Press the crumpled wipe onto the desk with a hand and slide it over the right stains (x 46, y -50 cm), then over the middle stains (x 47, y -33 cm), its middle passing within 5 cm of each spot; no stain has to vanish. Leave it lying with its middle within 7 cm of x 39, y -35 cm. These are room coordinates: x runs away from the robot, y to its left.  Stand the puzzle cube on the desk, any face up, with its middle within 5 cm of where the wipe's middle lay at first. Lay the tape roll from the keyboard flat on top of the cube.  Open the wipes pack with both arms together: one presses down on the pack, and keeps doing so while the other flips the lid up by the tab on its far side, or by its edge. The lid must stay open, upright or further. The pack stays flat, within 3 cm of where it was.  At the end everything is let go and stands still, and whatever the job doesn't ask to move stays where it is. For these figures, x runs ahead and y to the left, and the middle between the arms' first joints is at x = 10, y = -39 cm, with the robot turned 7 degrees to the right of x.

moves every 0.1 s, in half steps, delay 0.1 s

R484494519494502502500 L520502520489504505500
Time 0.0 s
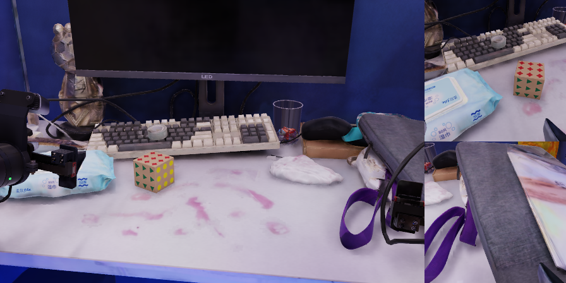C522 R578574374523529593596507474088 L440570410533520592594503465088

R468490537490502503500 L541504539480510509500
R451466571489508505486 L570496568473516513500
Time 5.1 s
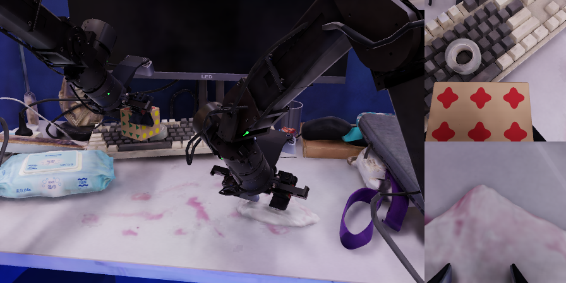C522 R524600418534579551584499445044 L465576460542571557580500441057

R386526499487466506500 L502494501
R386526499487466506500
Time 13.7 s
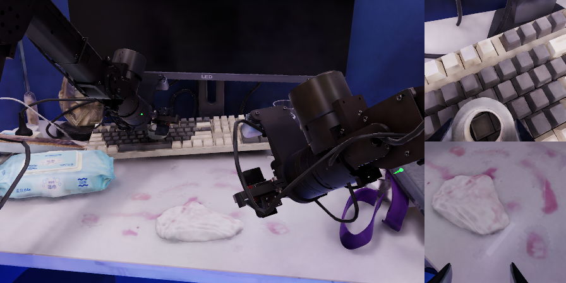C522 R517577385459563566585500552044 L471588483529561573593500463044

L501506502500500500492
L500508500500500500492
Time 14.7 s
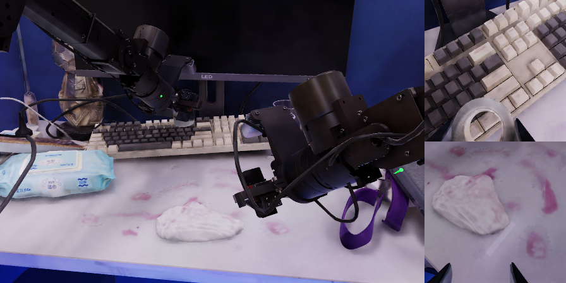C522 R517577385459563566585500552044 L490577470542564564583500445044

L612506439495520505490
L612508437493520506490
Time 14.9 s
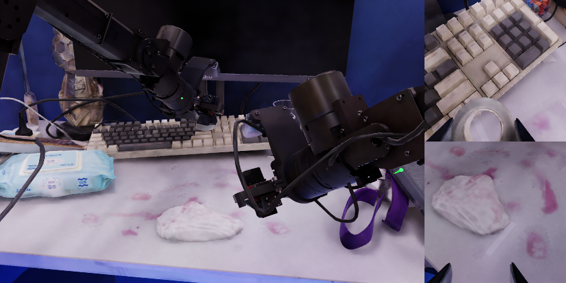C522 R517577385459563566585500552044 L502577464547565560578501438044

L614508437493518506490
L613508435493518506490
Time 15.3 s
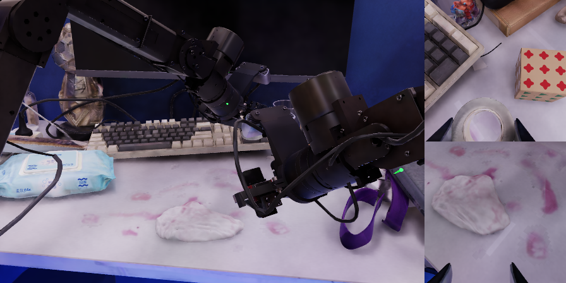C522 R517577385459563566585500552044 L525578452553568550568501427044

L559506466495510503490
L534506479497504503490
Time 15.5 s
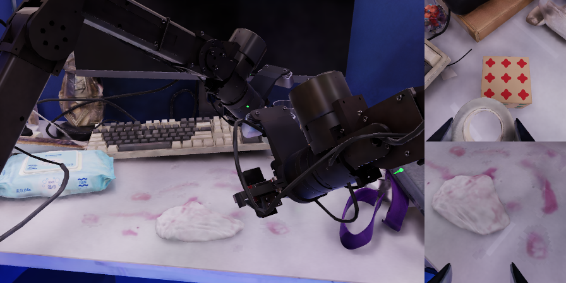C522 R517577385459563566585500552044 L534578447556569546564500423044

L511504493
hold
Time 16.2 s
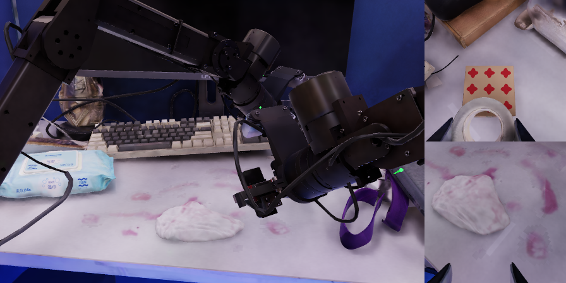C522 R517577385459563566585500552044 L539579448556569545563500422044

L539524531
L524530519
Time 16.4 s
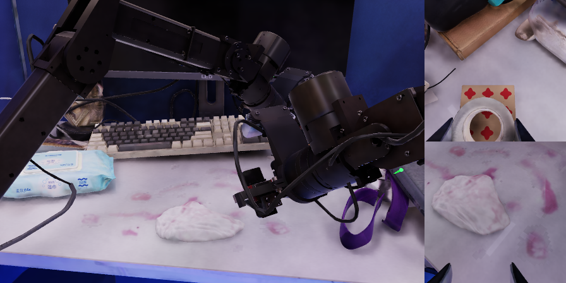C522 R517577385459563566585500552044 L544581451556569545563500422044

L508534506
L501520502
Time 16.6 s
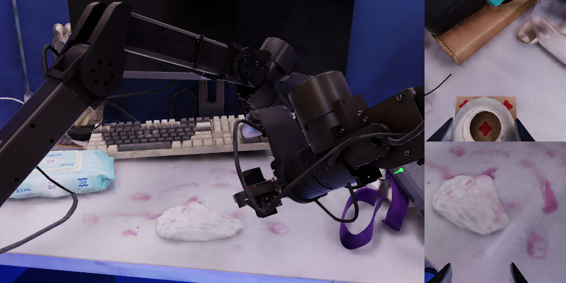C522 R517577385459563566585500552044 L546584453555570545563500422044

L501508502
L499506502500500500524
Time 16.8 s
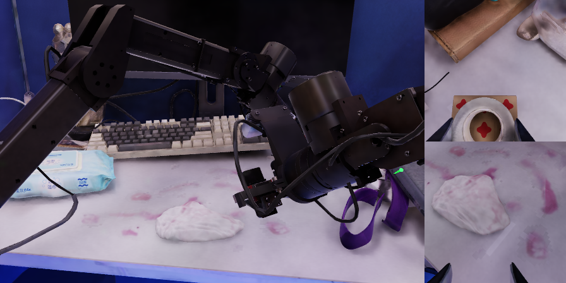C522 R517577385459563566585500552044 L546585453555570545563500422044

L498506501500500500524
L498506501498500501515
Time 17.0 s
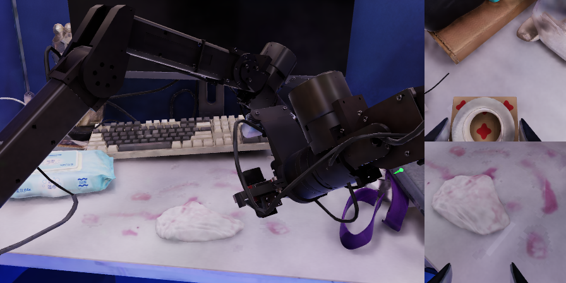C522 R517577385459563566585500552044 L546585453556570545563500422058

hold
L488478495
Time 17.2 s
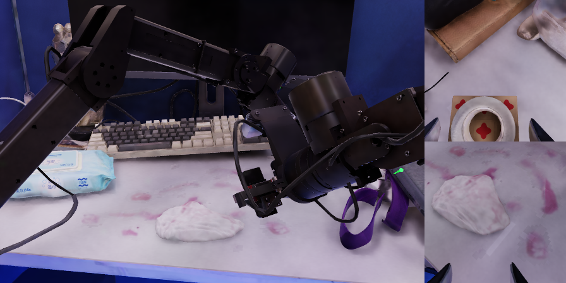C522 R517577385459563566585500552044 L546586453555570545563500422066

L480456487
L459432480498496501500
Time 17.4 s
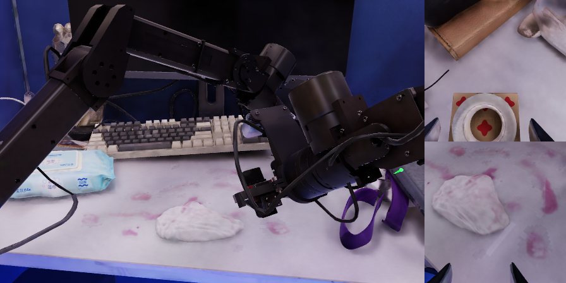C522 R517577385459563566585500552044 L545585452555571544563500422066

L447420479498494501500
L409448485488482503492
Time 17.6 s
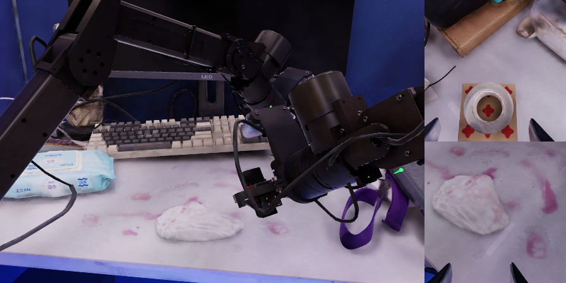C522 R517577385459563566585500552044 L541578450555571544563500423066

L378482493481468507492
L359502498476462511488
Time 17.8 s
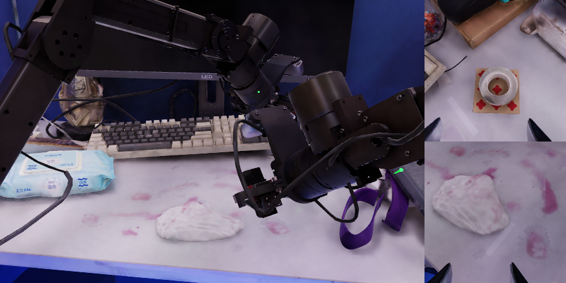C522 R517577385459563566585500552044 L533573448551573545568497427061

L357504499475460509491
R481498515501498502500 L362502495475462507488
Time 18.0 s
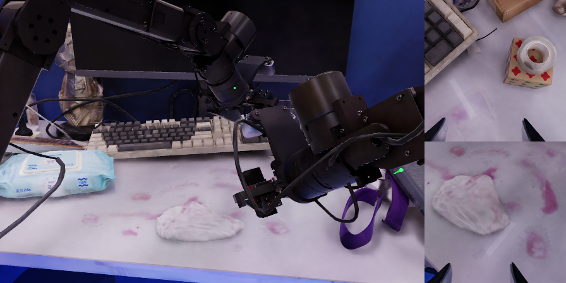C522 R517577385459563566585500552044 L519574449543578545577494436053

R462498529499498504500 L364504493475462509492
R429490554503494510495 L361506491475462509488
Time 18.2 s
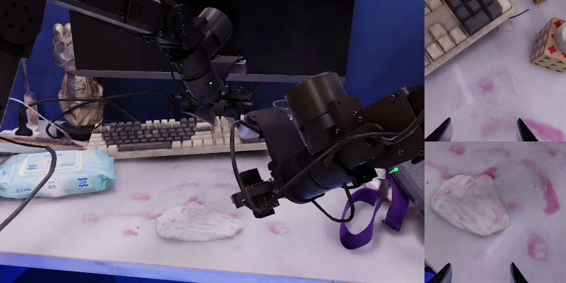C522 R515578386459563566585500552044 L506574449536583544584492447046

R405486573504492515495 L361506489475462509491
R393486582503492520494 L361506491475464509488
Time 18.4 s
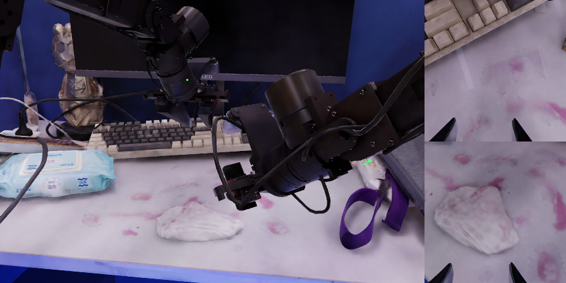C522 R508578392457562565584502554042 L492574448528587541590490458038

R390488583503492520500 L363508489473464509492
R388490584503490520494 L364508486473464507489
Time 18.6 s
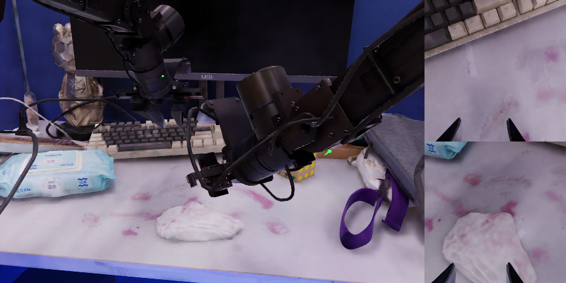C522 R498578400452560564583506556038 L479575449521590538595491471031

R387492582503490520500 L365508484473464507492
R389494581503490518494 L365508482473464507488
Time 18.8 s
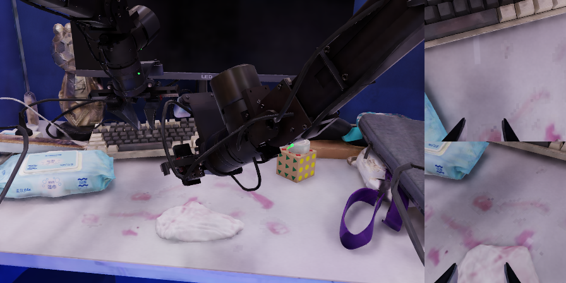C522 R488578409447556563580510559035 L466575448514593533598491484024

R389496581501490518500 L365508482471466508491
R390500579501490518495 L365508482471466508490
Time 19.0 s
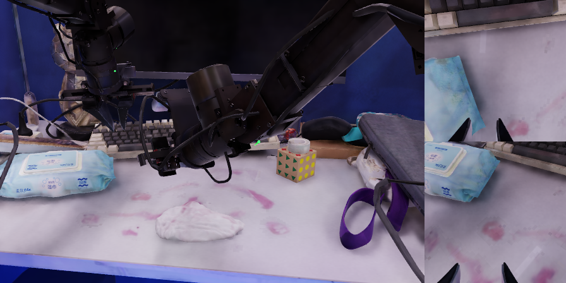C522 R477579417442553562578513561031 L452576448508596527600493496016

R390502579501490518500 L367506483473466507494
R395504573500490516495 L390510484475472507500
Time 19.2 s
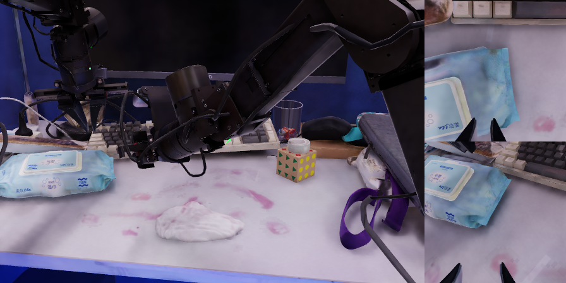C522 R466580426438549561575517563028 L439576447503598520599495509008

R402506567500490515500 L411508484479478506500
R429504546499492511500 L446506485485488504494
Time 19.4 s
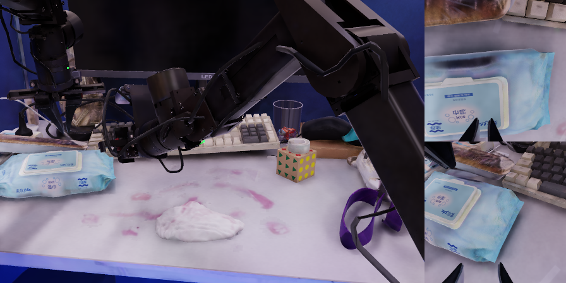C522 R456581434434545559573520566026 L428576447500599514598498520006

R453502527498494507500 L470504487490494503494
R476496512497498505500 L489502490492498502500
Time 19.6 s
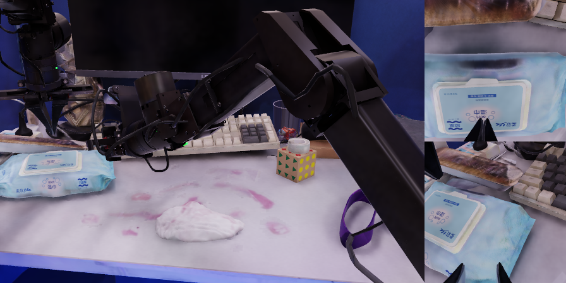C522 R450582438431544558571522567025 L424577446498599510597499524000

R488494501 L496502493
R495496495 L496502491
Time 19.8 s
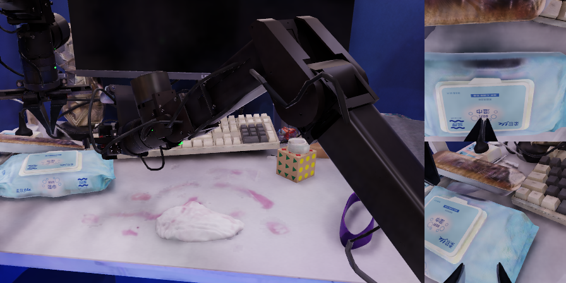C522 R449582440431543558570523567025 L423577446498600510597499524000

R495494497 L496502491
R495494497 L496502493
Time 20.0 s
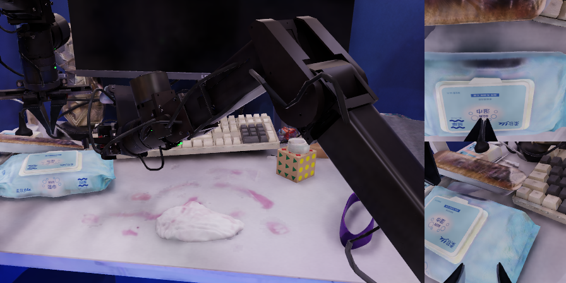C522 R449582439431543558570523567025 L423577446498600509597499524000

R495494497 L498502492
R498496499 L497502495
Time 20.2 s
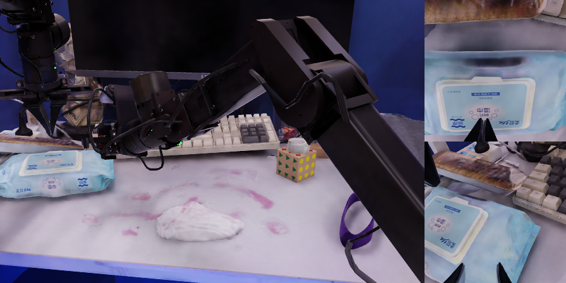C522 R448582439431543558570524567025 L423577446498600508597500524000

R498496499 L499502496
hold
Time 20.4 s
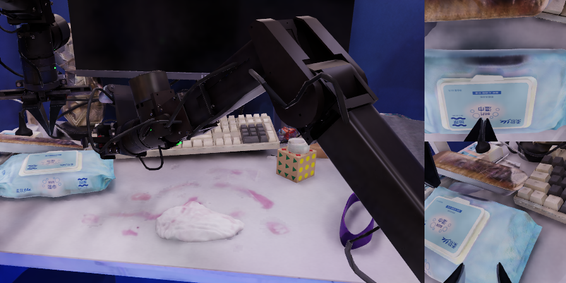C522 R448582439430543557570524567025 L423577446498600508597500524000

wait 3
R488508509
R475518521
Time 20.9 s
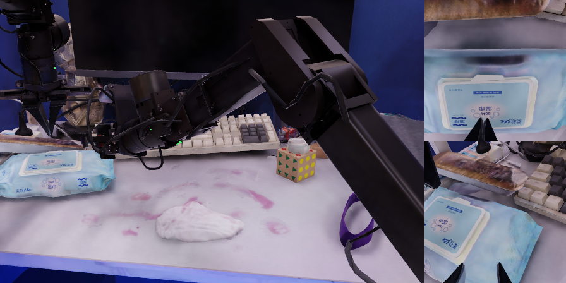C522 R448581440430543557570524567025 L423577445498600508597500524000

R467536525
R467546525
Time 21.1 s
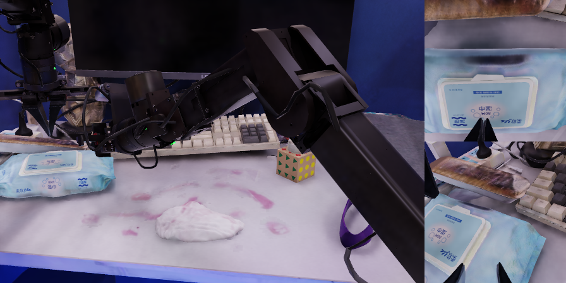C522 R445582442430542557570524568025 L423577445498600508597500524000

R480544518
R490538511
